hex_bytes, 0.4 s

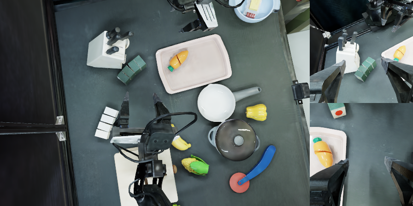R 65 683 311, -59 79 -17, -34 -6 94, 60. L -32 580 72, -7 25 97, 95 31 -1, 60. Camera 776, 0 99 10, 100 0 0

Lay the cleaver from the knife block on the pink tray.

7F98487CC8008008000007CD7328E87C77F68BB000
